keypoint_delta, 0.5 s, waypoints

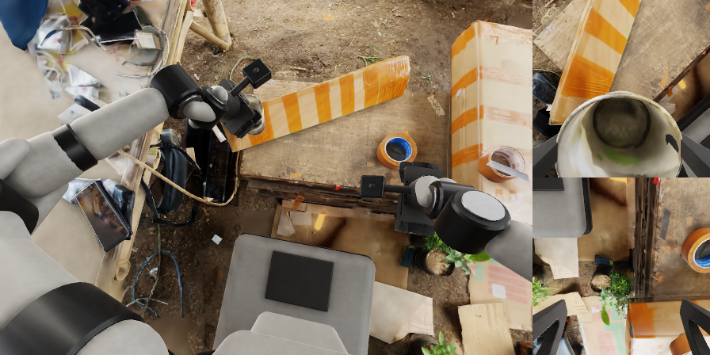R 231 626 100, 1 100 1, 18 -1 98, 89. L -98 607 310, 33 91 26, 60 1 -80, 64. Camera 919, -9 96 25, 100 10 0

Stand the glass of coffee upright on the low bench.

L632654486478499510541501453
